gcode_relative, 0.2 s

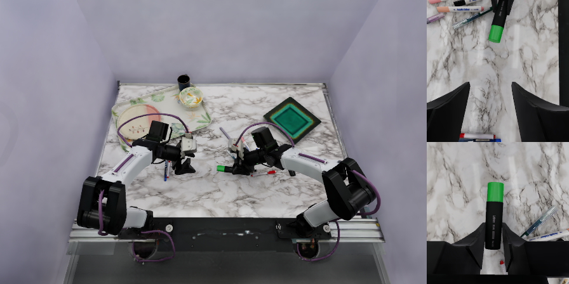R 226 -43 73, 2 79 -61, 99 -12 -11, 26. L 235 125 115, 5 -85 -52, -99 -10 6, 65. Camera -160 54 966, 50 -1 -87, 0 -100 1

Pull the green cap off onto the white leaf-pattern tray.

T1 G91 G1 X0.7 Y-2.7 Z1.0 A0.3 B0.0 C1.3 S0.0
T2 G91 G1 X0.0 Y-14.9 Z-2.9 A-0.1 B0.0 C-1.2 S64.3
